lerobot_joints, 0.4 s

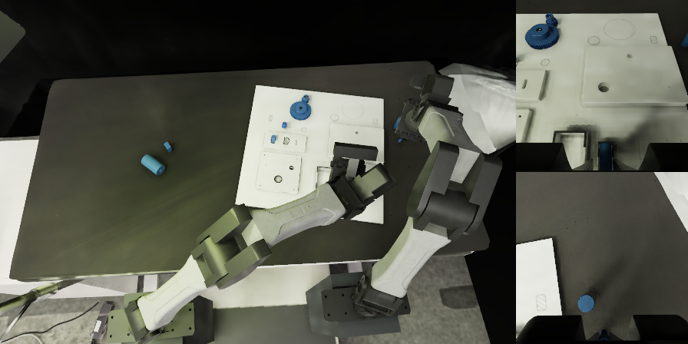R joints -24 115 80 -25 0 0, 412 -436 28, 46 -21 -86, -41 -91 0, 10. L joints -67 139 115 -33 -37 -43, 294 -237 30, 72 -16 -67, -22 -97 -1, 23. Camera -20 -8 877, 40 -2 -92, -9 -100 -1
{"right_j1.pos": -24.0, "right_j2.pos": 115.0, "right_j3.pos": 79.9, "right_j4.pos": -24.6, "right_j5.pos": 0.2, "right_j6.pos": -0.2, "right_grip.pos": 13, "left_j1.pos": -66.7, "left_j2.pos": 139.0, "left_j3.pos": 114.6, "left_j4.pos": -32.9, "left_j5.pos": -36.6, "left_j6.pos": -42.6, "left_grip.pos": 31}

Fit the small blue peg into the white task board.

{"right_j1.pos": -24.1, "right_j2.pos": 112.7, "right_j3.pos": 84.4, "right_j4.pos": -31.5, "right_j5.pos": 0.2, "right_j6.pos": -0.3, "right_grip.pos": 0, "left_j1.pos": -65.3, "left_j2.pos": 133.1, "left_j3.pos": 118.1, "left_j4.pos": -43.5, "left_j5.pos": -36.8, "left_j6.pos": -44.6, "left_grip.pos": 40}
